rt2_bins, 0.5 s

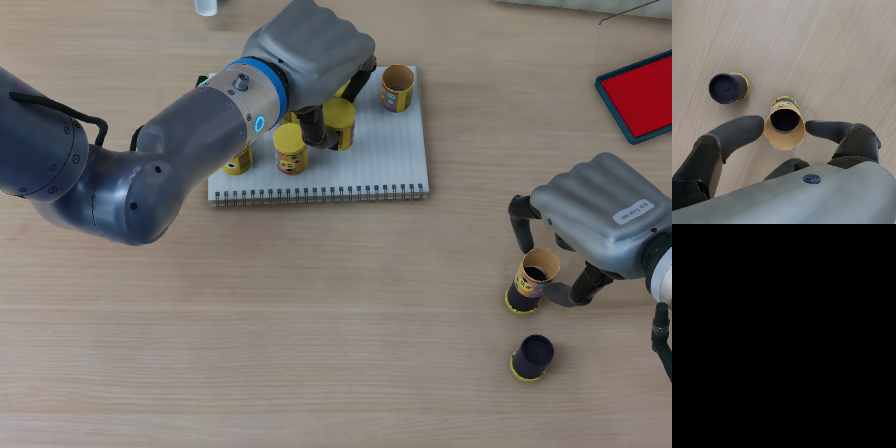R 306 -180 79, -10 22 -97, 90 44 1, 32, tips 15 55 144, 12 123 145, 1 82 87, -17 76 79, -36 79 73. L 445 -7 91, -14 -35 -93, 91 -42 2, 30, tips 12 54 145, 15 119 143, 21 79 98, 37 78 84, 54 84 80. Camera -8 2 879, 41 -1 -91, 0 -100 1

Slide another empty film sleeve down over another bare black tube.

0 128 128 120 128 128 128 175 128 128 128 128 128 128 128 128 128 128 128 128 128 128 128 128 128 94 128 128 128 186 128 128 128 128 128 128 128 128 128 128 128 128 128 128 128
